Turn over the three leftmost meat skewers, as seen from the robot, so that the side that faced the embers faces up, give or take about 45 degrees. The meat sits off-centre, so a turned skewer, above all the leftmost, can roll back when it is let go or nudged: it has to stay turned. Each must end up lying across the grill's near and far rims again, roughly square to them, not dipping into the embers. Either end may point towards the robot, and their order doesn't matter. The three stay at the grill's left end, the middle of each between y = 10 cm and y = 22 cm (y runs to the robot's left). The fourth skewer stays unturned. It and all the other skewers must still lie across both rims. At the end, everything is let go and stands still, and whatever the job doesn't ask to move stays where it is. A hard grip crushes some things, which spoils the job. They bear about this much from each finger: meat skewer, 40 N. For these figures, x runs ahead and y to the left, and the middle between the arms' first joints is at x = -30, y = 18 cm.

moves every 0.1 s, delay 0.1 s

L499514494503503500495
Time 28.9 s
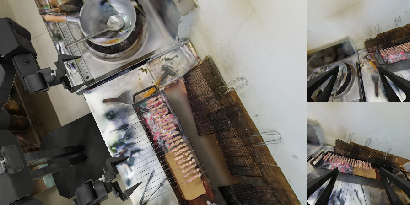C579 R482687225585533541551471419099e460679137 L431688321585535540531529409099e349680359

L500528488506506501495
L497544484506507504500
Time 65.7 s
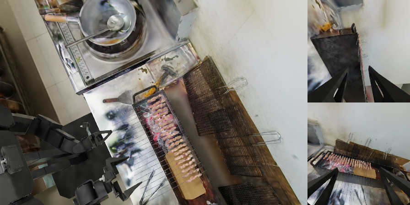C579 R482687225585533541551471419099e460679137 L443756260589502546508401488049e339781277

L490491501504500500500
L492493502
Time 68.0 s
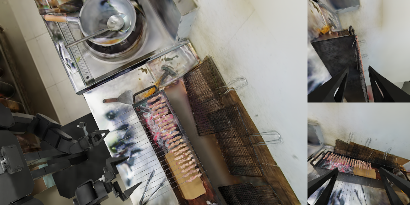C579 R482687225585533541551471419099e460679137 L440754260589500546508402484049e338781278

done
